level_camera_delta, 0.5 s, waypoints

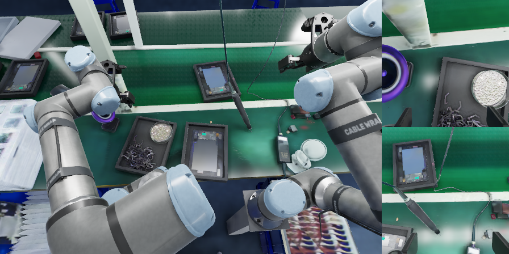R 354 505 539, -3 88 46, 100 0 5, 88. L -289 687 524, 5 97 22, 100 -4 -5, 88. Camera 936, 0 85 52, 100 0 0

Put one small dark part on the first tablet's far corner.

L575651456475514507500
